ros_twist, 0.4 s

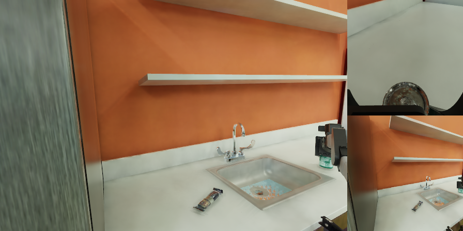R 396 -615 58, 50 -77 -39, -84 -54 0, 54. Camera -107 444 431, 92 -36 -13, -37 -93 -4

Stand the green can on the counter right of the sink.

twist: {linear: {x: 0.001, y: 0.000, z: 0.000}, angular: {x: 0.00, y: -0.01, z: 0.00}}
gripper: {position: 0.074}
